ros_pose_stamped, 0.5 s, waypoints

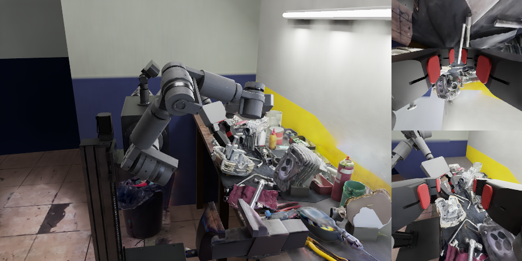R 521 -12 306, 21 86 -47, 97 -24 0, 106. L 535 178 44, 41 -48 -78, 77 64 0, 30. Base. Head 0 45. Camera 103 -1324 724, 14 93 -34, 99 -15 0
right_pose: {position: {x: 0.5208, y: -0.0123, z: 0.3062}, orientation: {x: -0.674, y: -0.531, z: -0.405, w: 0.317}}
right_gripper: {position: 0.1060}
left_pose: {position: {x: 0.5354, y: 0.1778, z: 0.0443}, orientation: {x: 0.400, y: 0.853, z: -0.141, w: 0.304}}
left_gripper: {position: 0.0297}
base: {forward: 0.0000, left: 0.0000, turn_left: 0.000}
head: {pan: 0.000, tilt: 0.785}

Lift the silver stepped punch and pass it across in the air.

right_pose: {position: {x: 0.5207, y: -0.0123, z: 0.3063}, orientation: {x: -0.674, y: -0.531, z: -0.405, w: 0.316}}
right_gripper: {position: 0.1058}
left_pose: {position: {x: 0.5354, y: 0.1778, z: 0.0445}, orientation: {x: 0.400, y: 0.853, z: -0.141, w: 0.304}}
left_gripper: {position: 0.0329}
head: {pan: 0.000, tilt: 0.786}
